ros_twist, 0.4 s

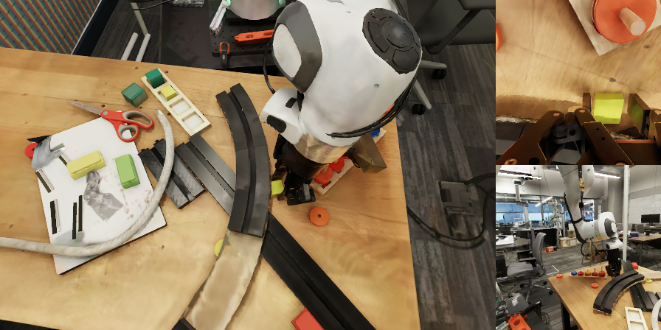R 590 16 15, 3 -20 -98, 99 16 0, 37. Camera 805 -63 535, -45 3 -89, 5 100 0

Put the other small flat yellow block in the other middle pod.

twist: {linear: {x: -0.002, y: 0.012, z: 0.003}, angular: {x: 0.00, y: 0.00, z: 0.00}}
gripper: {position: 0.000}
